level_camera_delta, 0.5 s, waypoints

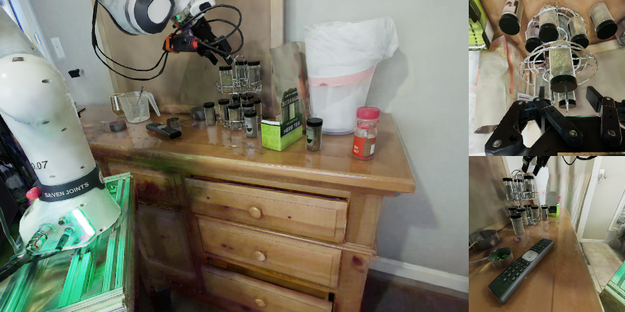R -49 92 897, 43 76 49, -74 -1 67, 66. Camera 341, -4 45 89, 100 9 0

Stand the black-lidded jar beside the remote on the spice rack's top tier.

R481481478499500500501
